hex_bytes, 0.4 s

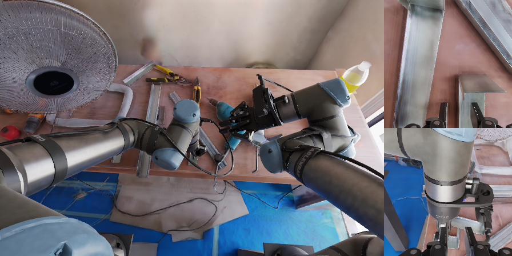R 88 539 316, -83 56 5, 4 -2 100, 22. L -29 742 303, 0 100 -1, 99 0 -15, 31. Camera 764, -2 86 51, 100 3 0

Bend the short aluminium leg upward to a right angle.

800800800800800800BEC7C98036F58058057FD4F6
